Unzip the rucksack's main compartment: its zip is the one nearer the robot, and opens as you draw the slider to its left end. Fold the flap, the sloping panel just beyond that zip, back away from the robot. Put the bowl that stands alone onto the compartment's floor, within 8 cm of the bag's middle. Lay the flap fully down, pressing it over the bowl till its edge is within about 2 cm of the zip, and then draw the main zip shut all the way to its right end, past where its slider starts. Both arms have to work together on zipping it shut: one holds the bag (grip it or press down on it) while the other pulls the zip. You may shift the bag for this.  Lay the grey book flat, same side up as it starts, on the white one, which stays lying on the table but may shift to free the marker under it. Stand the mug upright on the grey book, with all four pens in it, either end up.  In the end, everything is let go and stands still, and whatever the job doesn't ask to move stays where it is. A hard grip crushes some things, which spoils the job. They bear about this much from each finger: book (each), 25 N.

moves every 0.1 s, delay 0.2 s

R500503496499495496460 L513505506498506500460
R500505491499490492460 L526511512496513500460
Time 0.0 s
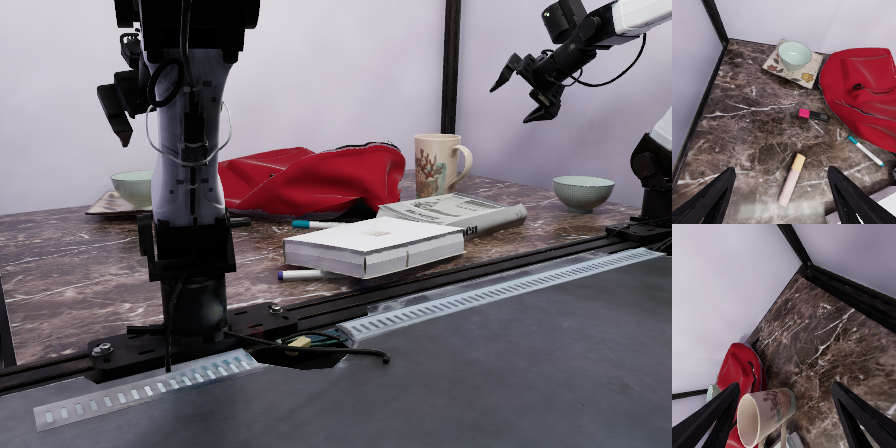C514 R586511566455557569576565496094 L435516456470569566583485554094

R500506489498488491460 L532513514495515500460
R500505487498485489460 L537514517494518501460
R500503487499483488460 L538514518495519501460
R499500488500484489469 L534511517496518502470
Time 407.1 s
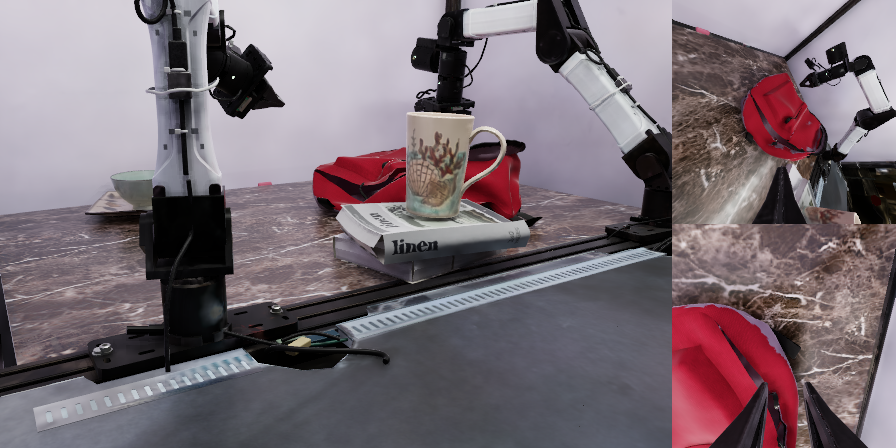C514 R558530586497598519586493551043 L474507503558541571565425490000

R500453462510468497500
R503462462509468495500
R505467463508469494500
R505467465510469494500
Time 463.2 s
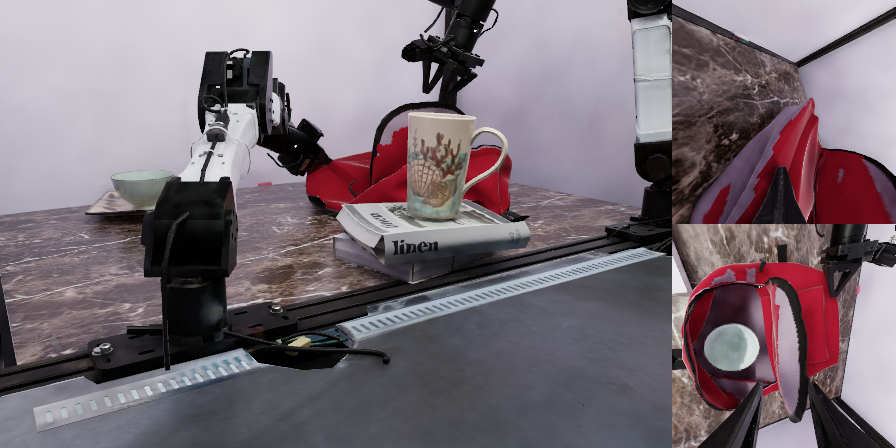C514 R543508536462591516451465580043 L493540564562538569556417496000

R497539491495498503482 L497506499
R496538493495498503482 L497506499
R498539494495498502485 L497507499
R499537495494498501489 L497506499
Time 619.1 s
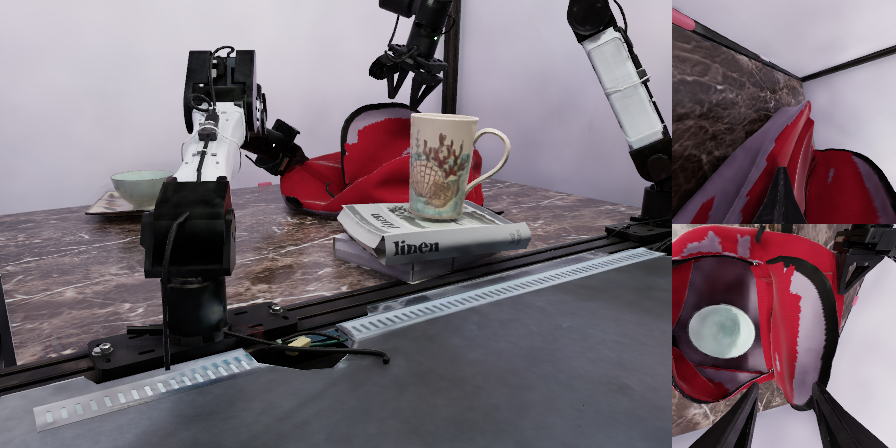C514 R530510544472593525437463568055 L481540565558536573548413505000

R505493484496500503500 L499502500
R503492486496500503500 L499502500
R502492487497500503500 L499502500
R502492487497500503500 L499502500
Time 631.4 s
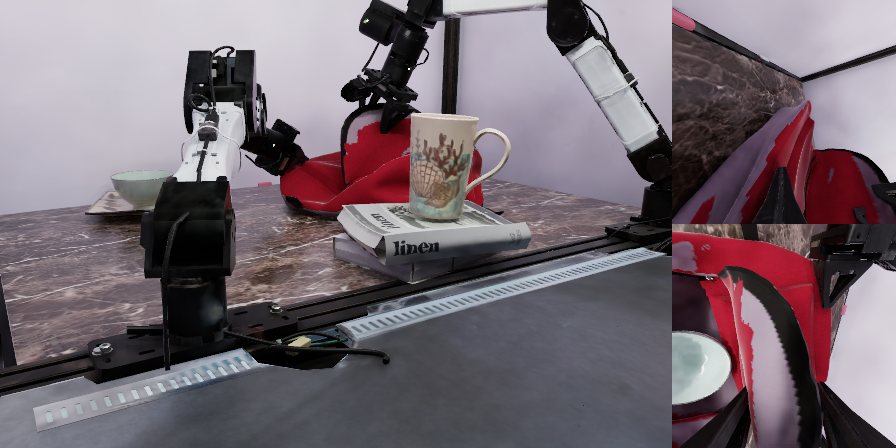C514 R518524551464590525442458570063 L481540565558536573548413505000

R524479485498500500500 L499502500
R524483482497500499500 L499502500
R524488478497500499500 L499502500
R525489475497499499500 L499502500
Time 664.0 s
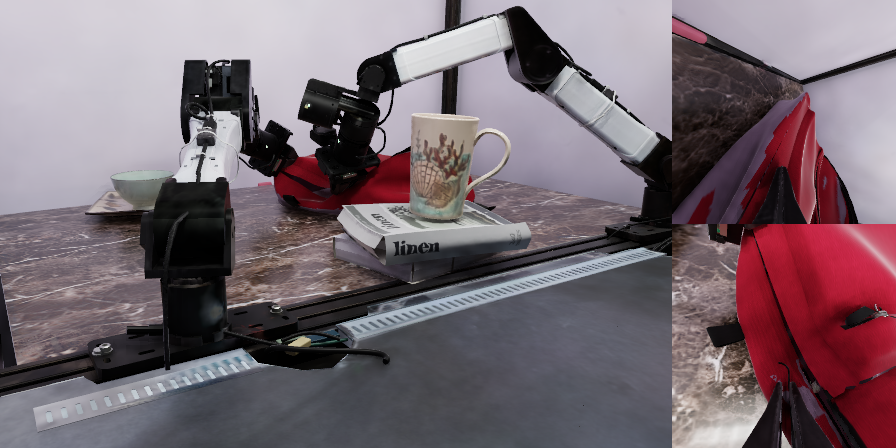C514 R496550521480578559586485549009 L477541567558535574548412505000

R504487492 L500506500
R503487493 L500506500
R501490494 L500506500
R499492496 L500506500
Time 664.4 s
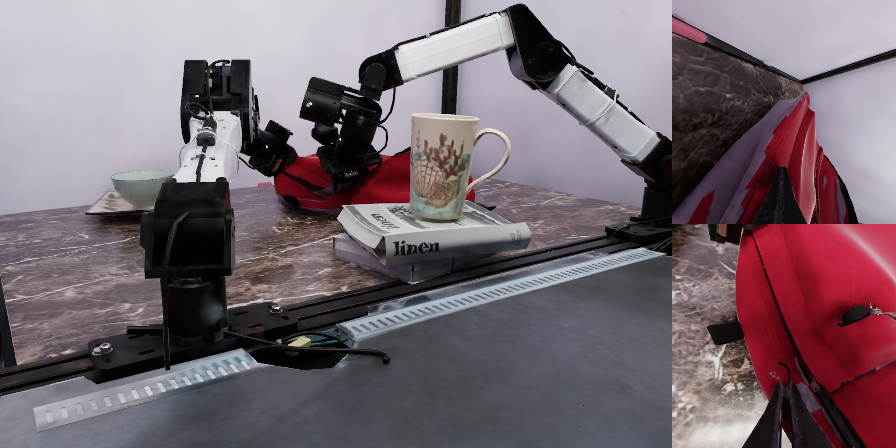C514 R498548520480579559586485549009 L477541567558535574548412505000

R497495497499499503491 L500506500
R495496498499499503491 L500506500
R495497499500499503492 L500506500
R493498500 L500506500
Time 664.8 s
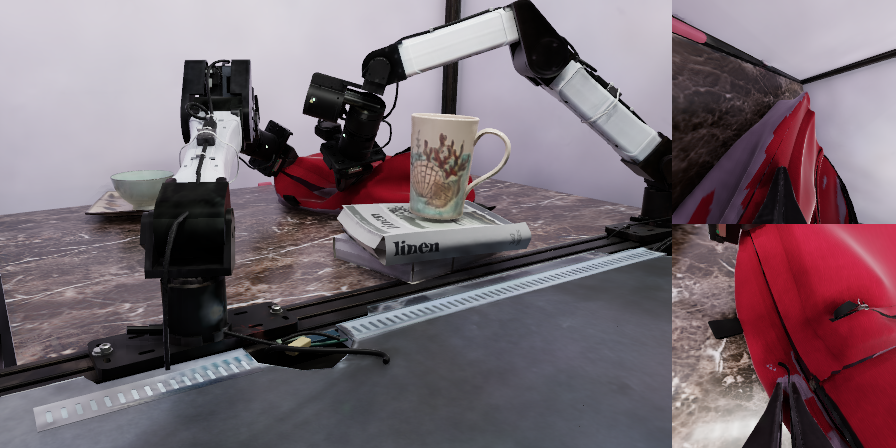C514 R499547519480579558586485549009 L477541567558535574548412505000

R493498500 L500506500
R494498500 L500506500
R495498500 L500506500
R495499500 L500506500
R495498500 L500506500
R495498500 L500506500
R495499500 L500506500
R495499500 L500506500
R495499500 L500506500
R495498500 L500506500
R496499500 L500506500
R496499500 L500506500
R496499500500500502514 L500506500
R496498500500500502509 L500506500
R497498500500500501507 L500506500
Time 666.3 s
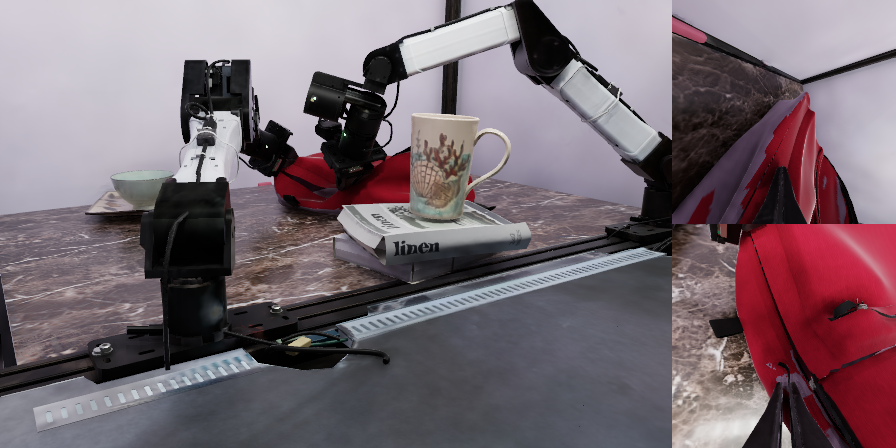C514 R498547519479579557586487550014 L477541567558535574548412505000

R502499501 L500506500
R502499501 L500506500
R502499501 L500506500
R502499501 L500506500
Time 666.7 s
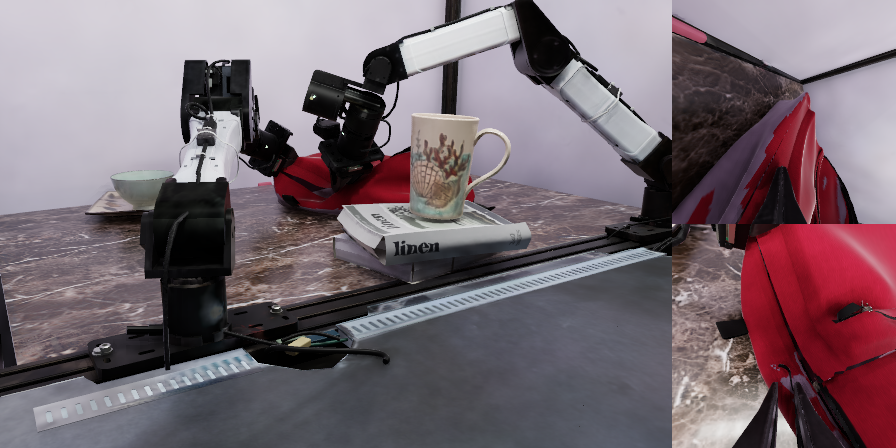C514 R497547519478579557586488550018 L477541567558535574548412505000

R501500503 L500506500
R499501506 L500506500
R498503508 L500506500
R498507510 L500506500
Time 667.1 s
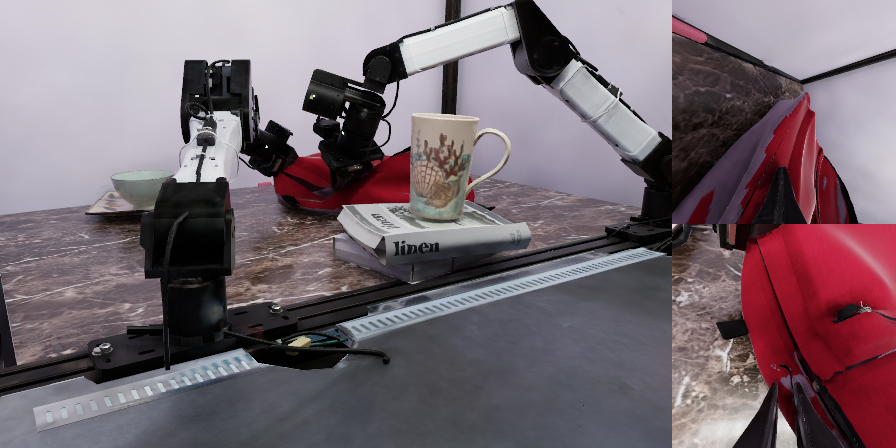C514 R496545519476579557586489550017 L477541567558535574548412505000

R500513512500501497500 L500506500
R501517514500501496500 L500506500
R503519512500501495500 L500506500
R503519512500501495500 L500506500
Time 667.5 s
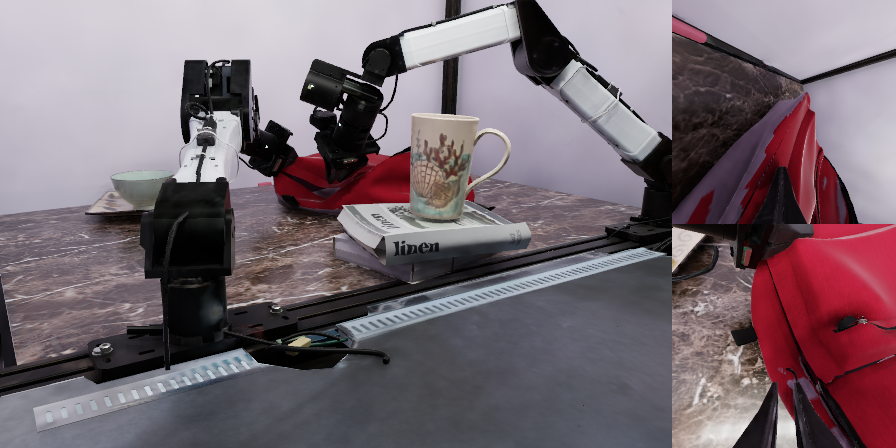C514 R495543519474578557586491551017 L477541567558535574548412505000

R503516511500501496500 L500506500
R504515511500502496500 L500506500
R504515510500502496500 L500506500
R504515511500502496500 L500506500
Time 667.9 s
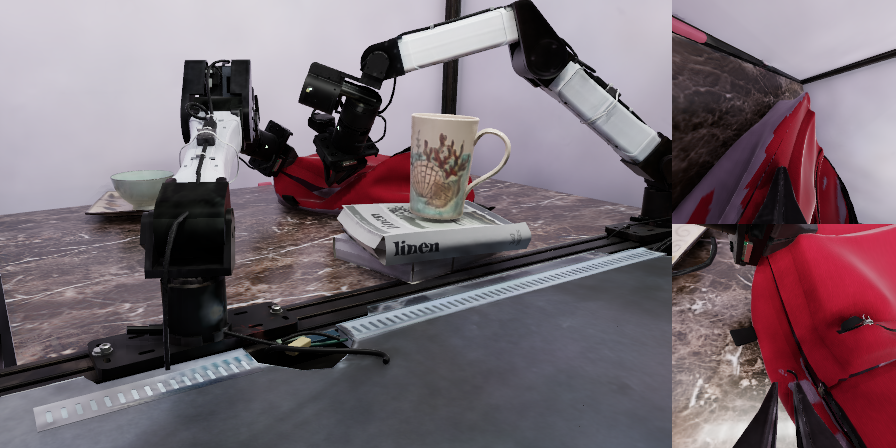C514 R494544519475578557585490551017 L477541567558535574548412505000

R506515509500502496500 L500506500
R506510506500501497500 L500506500
R504504502 L500506500
R503502499 L500506500
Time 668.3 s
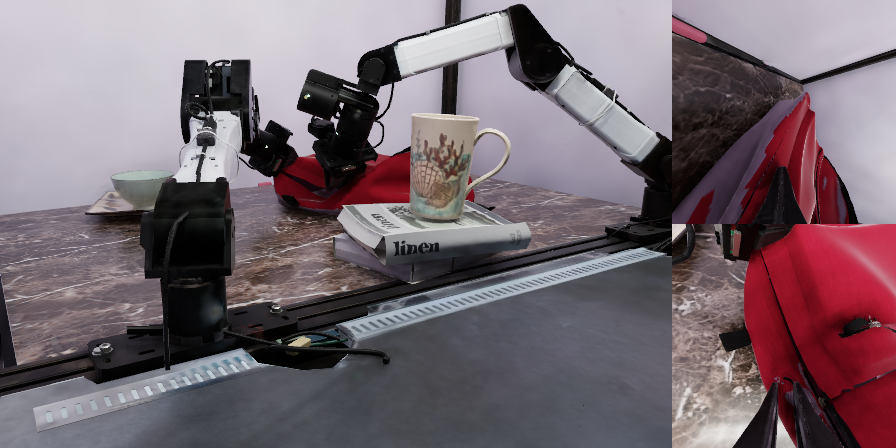C514 R495547522477579558586488550017 L477541567558535574548412505000

R503502498 L500506500
R503502498 L500506500
R502501498 L500506500
R500498499 L500506500
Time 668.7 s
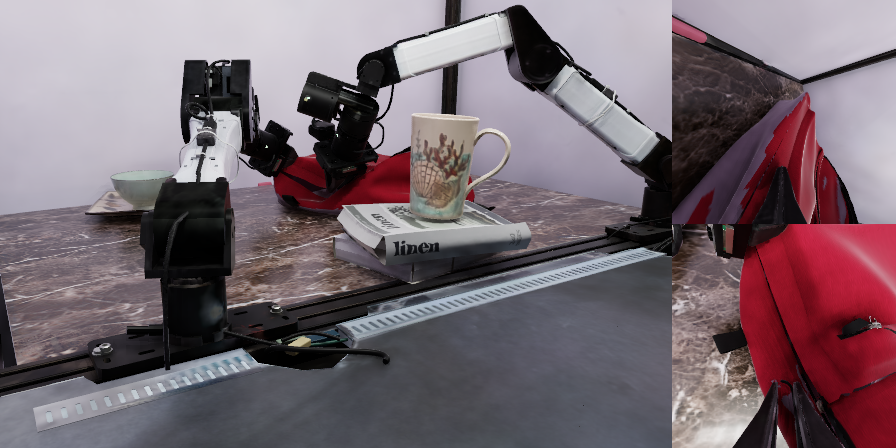C514 R496549522479579558586487550017 L477541567558535574548412505000

R499496500 L500506500
R499496500 L500506500
R499496500 L500506500
R499496500 L500506500
R499496500 L500506500
R500495500 L500506500
R501493501 L500506500
R501493501500500501495 L500506500
R500492500500500501495 L500506500
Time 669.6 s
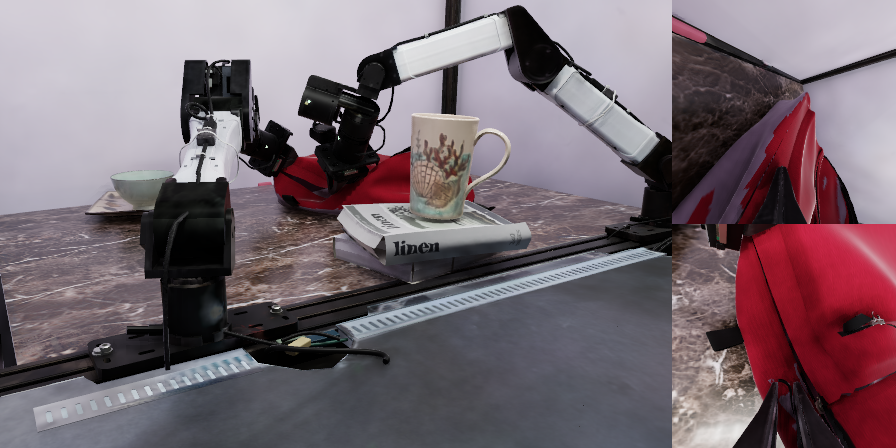C514 R496549522479579557586486550017 L477541567558535574548412505000

R500492500500500501495 L500506500
R500492500500500501495 L500506500
R500492500500500501495 L500506500
R499491499500500501495 L500506500
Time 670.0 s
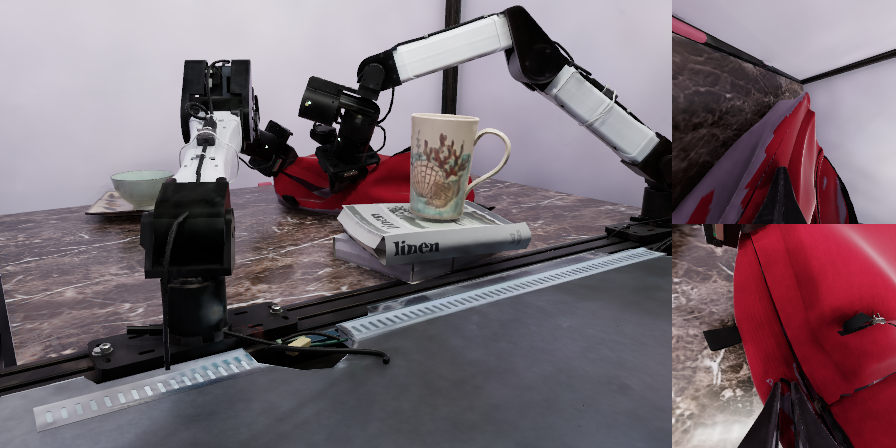C514 R496549523480579558586486549010 L477541567558535574548412505000

R498492497500500502495 L500506500
R498492497500500502495 L500506500
R498492497500500502495 L500506500
R498492497500500502508 L500506500
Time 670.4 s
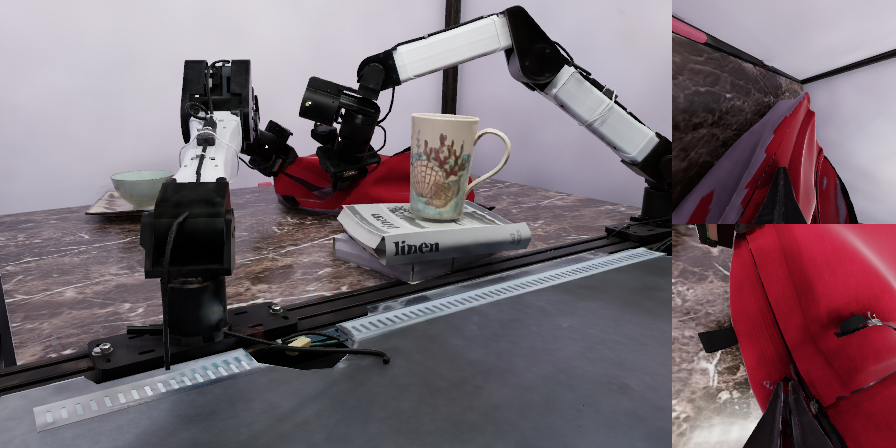C514 R497549523480579558586486549009 L477541567558535574548412505000

R498492497 L500506500
R498488498 L500506500
R497485498 L500506500
R497482498 L500506500
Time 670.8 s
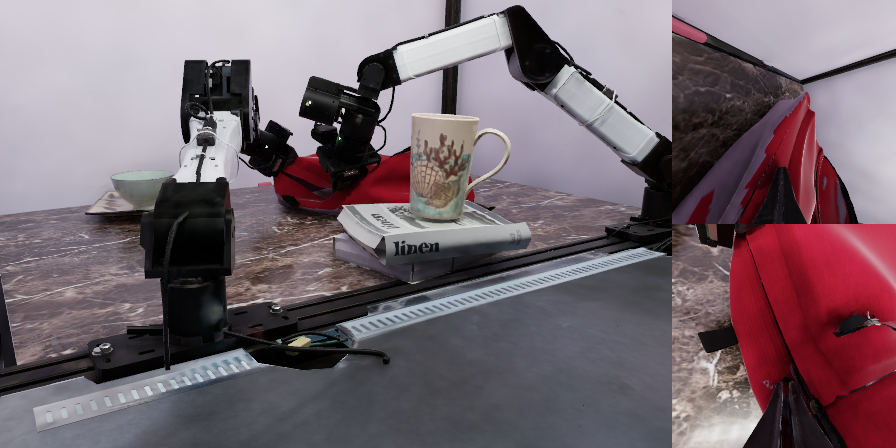C514 R497549523481580557586485549009 L477541567558535574548412505000

R497480498 L500506500
R497479497501500504500 L500506500
R499480495501500503500 L500506500
R504489495 L500506500
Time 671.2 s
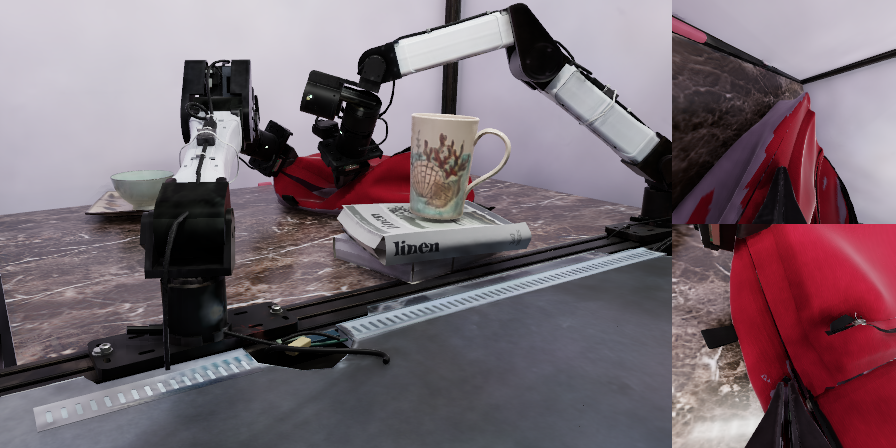C514 R497542522478579557586487550007 L477541567558535574548412505000

R508498495 L500506500
R500500500500500500500 L500506500
R500500500 L500506500
R500504501 L500506500
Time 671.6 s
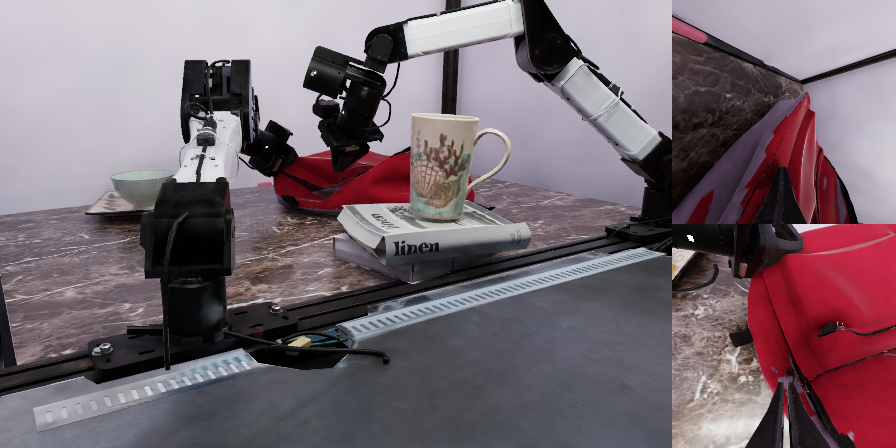C514 R497537520475579557585490551007 L477541567558535574548412505000

R500506501 L500506500
R500507501 L500506500
R501508501 L500506500
R501508501 L500506500
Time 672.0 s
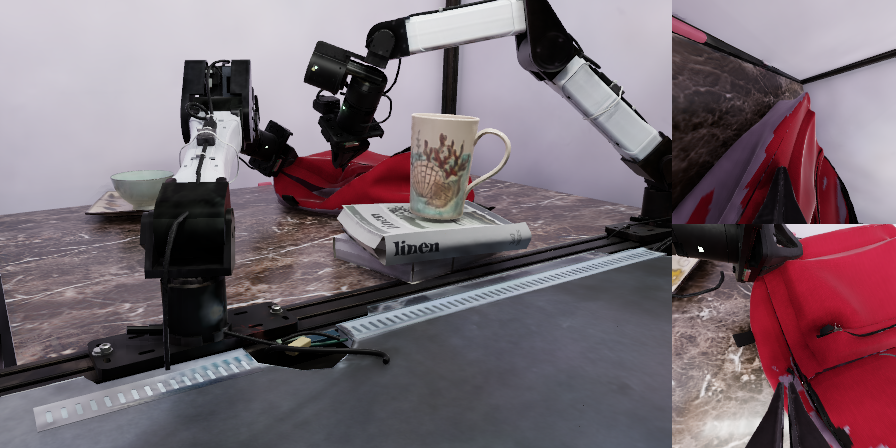C514 R497536520475578557585490551007 L477541567558535574548412505000

R501509501 L500506500
R501509501 L500506500
R503511499500501498515 L500506500
R506512497500501497515 L500506500
R508514495500501496510 L500506500
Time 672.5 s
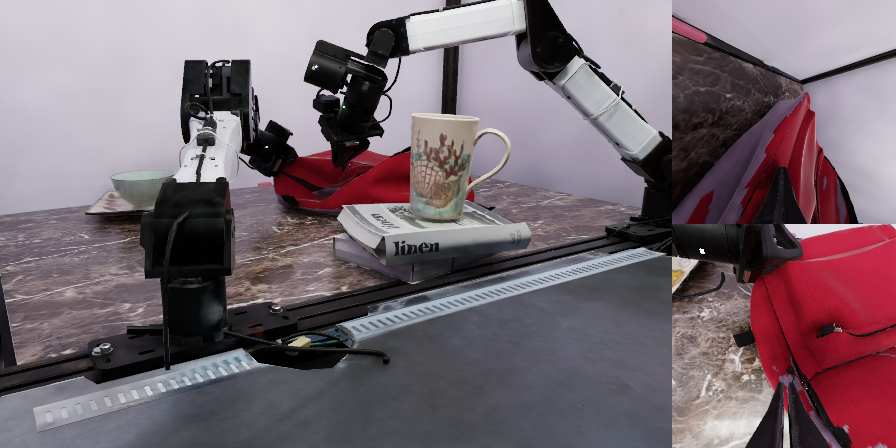C514 R497536520475578557585490551011 L477541567558535574548412505000

R508514495500501496500 L500506500
R509515494500501496500 L500506500
R510514495501501496500 L500506500
R511514495501502495500 L500506500
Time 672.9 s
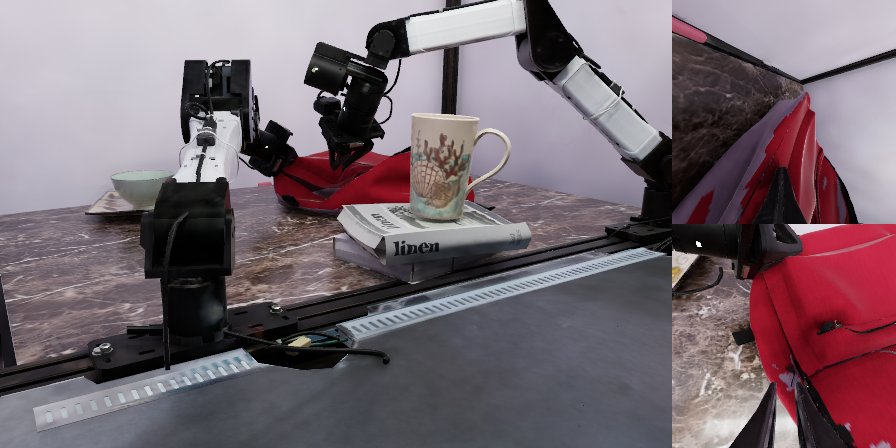C514 R497537519476579557586490551021 L477541567558535574548412505000

R510511495501502496500 L500506500
R508507497501502498500 L500505500
R507507499502501498500 L500506500
R507506501502501498500 L500506500
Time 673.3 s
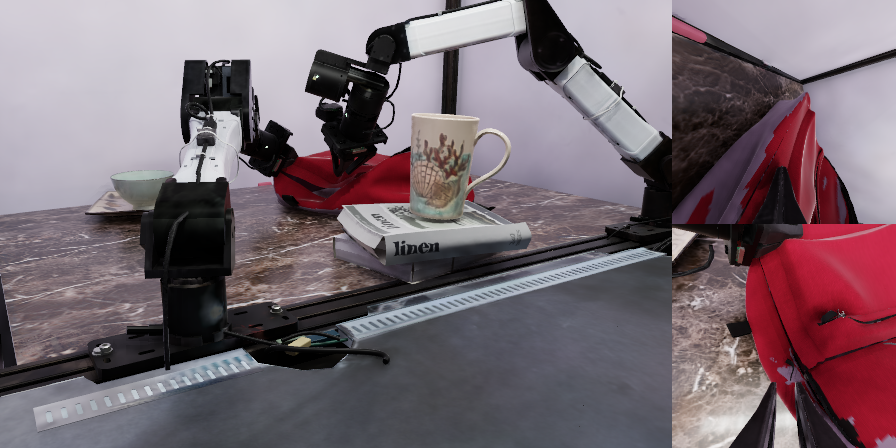C514 R499539517478580556586489550021 L477541567558535574548412505000

R505504501 L500505500
R503501502 L500506500
R503500502 L500506500
R502499502 L500505500
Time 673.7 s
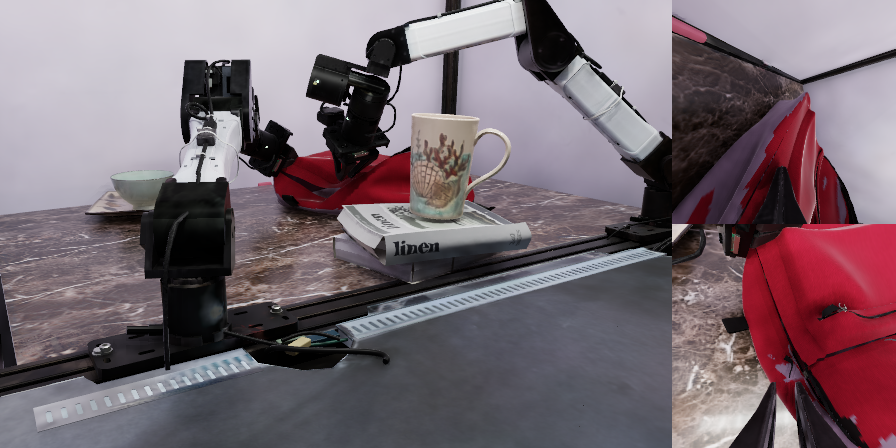C514 R500541517480580556586487550021 L477541567558535574548412505000

R500496501 L500506500
R498494501 L500506500
R498494500 L500506500
R498495501 L500506500
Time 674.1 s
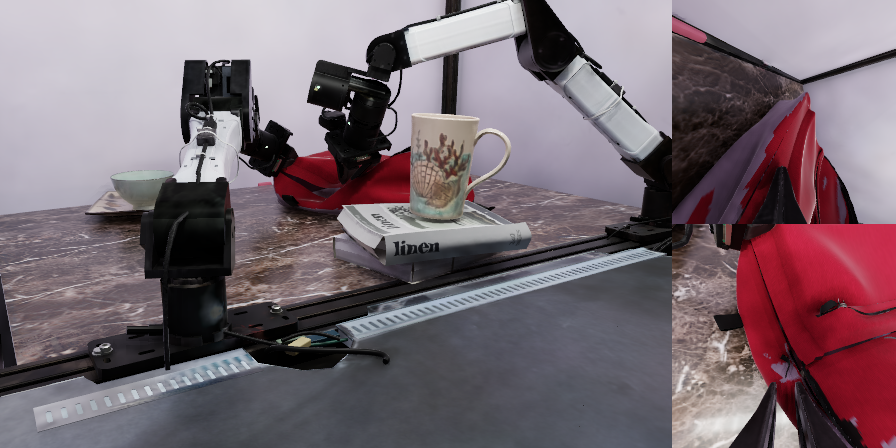C514 R501542517481580557586485549021 L477541567558535574548412505000

R499497501 L500506500
L500506500
L500505500
L500506500
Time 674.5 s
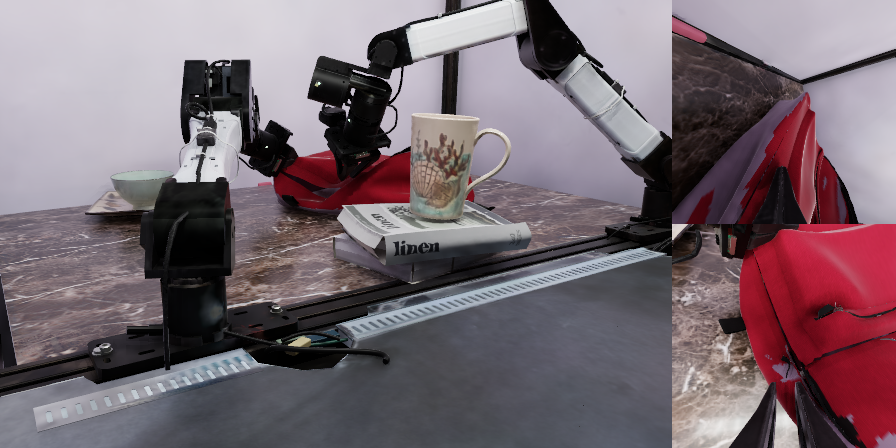C514 R500541518480579558586486549021 L477541567558535574548412505000

R496504499499500502500 L500506500
R492507498499500505500 L500506500
R494511500499500504500 L500506500
R499515501499499501500 L500506500
R500514502 L500506500
R500512504499499499500 L500506500
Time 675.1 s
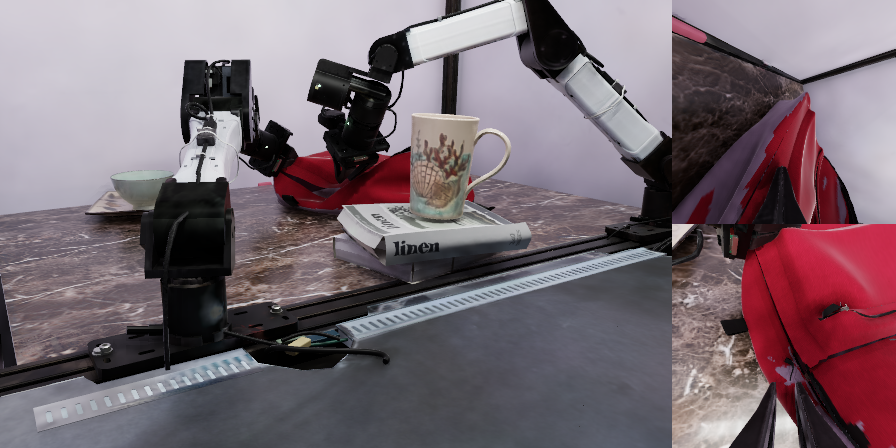C514 R499543518478579558586488549021 L477541567558535574548412505000

R499509506 L500506500
R499508507499499498500 L500506500
R499510508 L500506500
R499512509499499497500 L500506500
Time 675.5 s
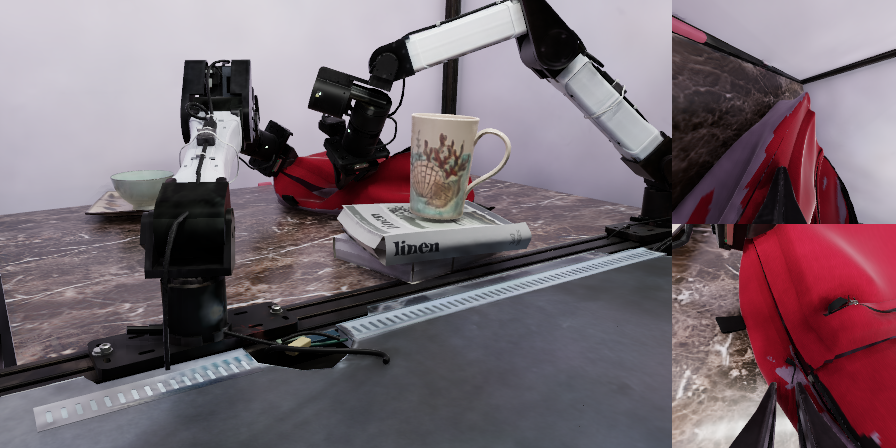C514 R499545518477578558586489549021 L477541567558535574548412505000

R498513509499499497500 L500506500
R497514511499499497500 L500506500
R496515511499499497500 L500506500
R495516512499499497500 L500506500
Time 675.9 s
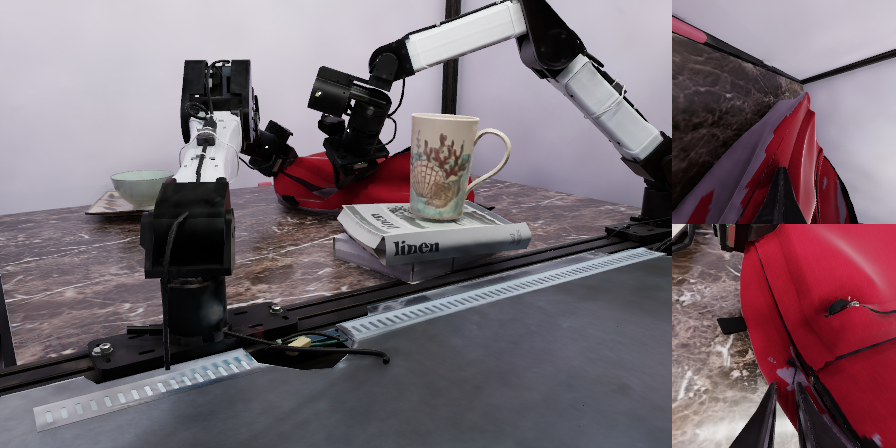C514 R499545518477578558586489549021 L477541567558535574548412505000

R494517511499499497500 L500506500
R493520511499499496500 L500506500
R495522509499499496500 L500505500
R497523508499499495500 L500505500
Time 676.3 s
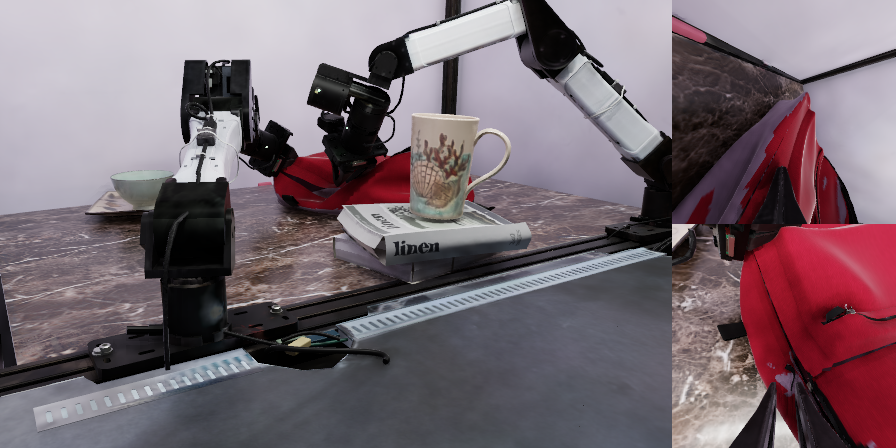C514 R498544520476578558587490549021 L477541567558535574548412505000

R500523507499499494500 L500506500
R500522507499499495500 L500506500
R500522507498499495500 L500506500
R500522507499499495500 L500506500
R500520506498499495500 L500506500
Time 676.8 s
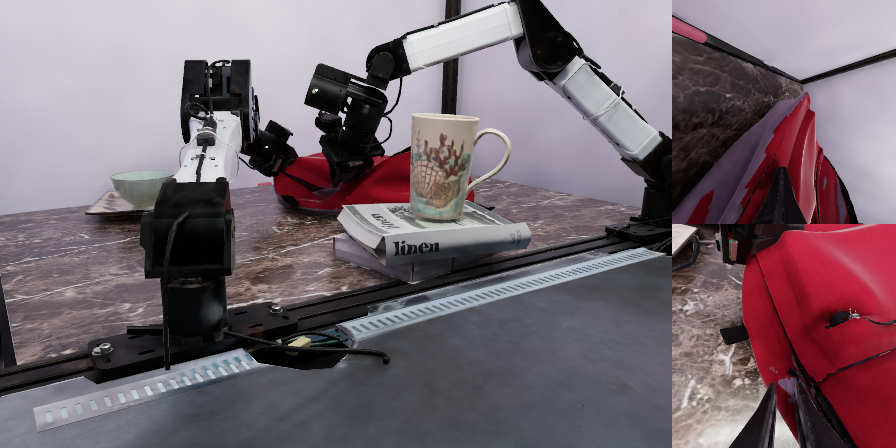C514 R497545520476578558587490549021 L477541567558535574548412505000

R500513502498499497500 L500506500
R499503499 L500506500
R499497497 L500506500
R499496497 L500506500
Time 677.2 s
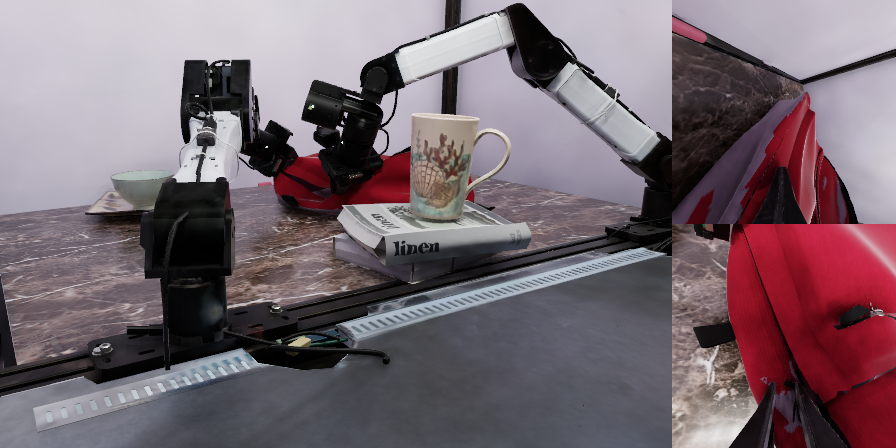C514 R498551523480579558586486549021 L477541567558535574548412505000

R500496498 L500506500
R500496498 L500505500
R501497499 L500506500
R501497499 L500505500
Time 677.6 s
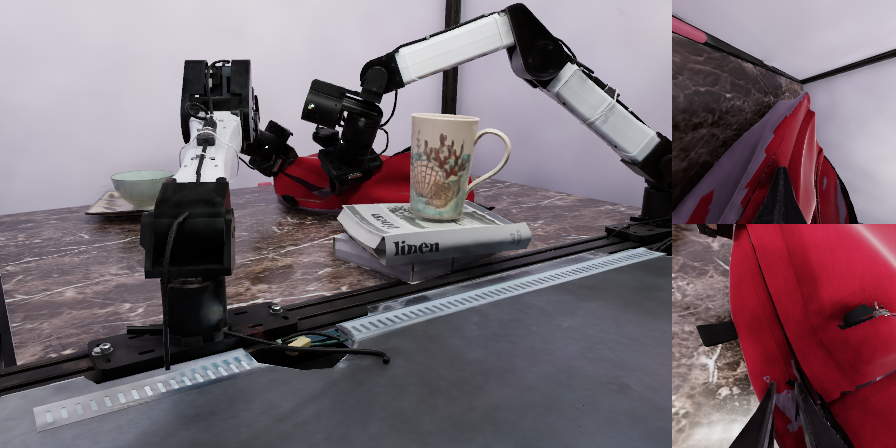C514 R497551522479580557586487550021 L477541567558535574548412505000

R501497500 L500506500
R501497501 L500506500
R501497501 L500506500
R497491501504501506500 L500506500
R492484501507502511500 L500506500
R498486499508502510500 L500506500
R502486496507501508500 L500506500
R502489494506501506500 L500506500
R502492493504500504500 L500506500
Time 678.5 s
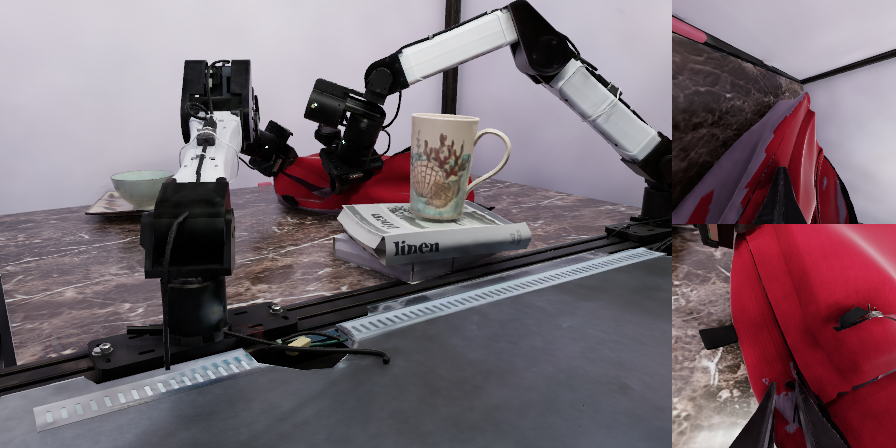C514 R498550523476577559587489549021 L477541567558535574548412505000

R503495494503500502500 L500506500
R506498494502500500500 L500506500
R505497495 L500506500
R504499496 L500506500
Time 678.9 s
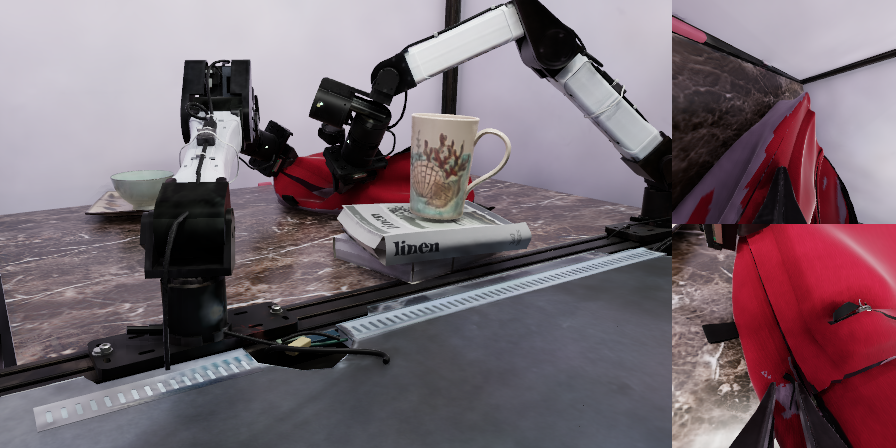C514 R499549522475576560586489549021 L477541567558535574548412505000

R503500497 L500506500
R502502498 L500506500
R502503499 L500506500
R502503498 L500505500
